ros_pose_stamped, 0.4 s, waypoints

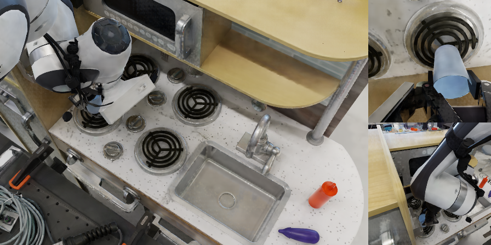R 545 214 83, 2 38 -92, -99 10 2, 48. Camera 222 -305 911, 41 30 -86, 59 -81 0
pose: {position: {x: 0.5445, y: 0.2136, z: 0.0830}, orientation: {x: -0.656, y: 0.729, z: 0.140, w: 0.138}}
gripper: {position: 0.0480}

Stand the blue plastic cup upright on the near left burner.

pose: {position: {x: 0.5482, y: 0.2122, z: 0.0680}, orientation: {x: -0.647, y: 0.739, z: 0.125, w: 0.140}}
gripper: {position: 0.0081}
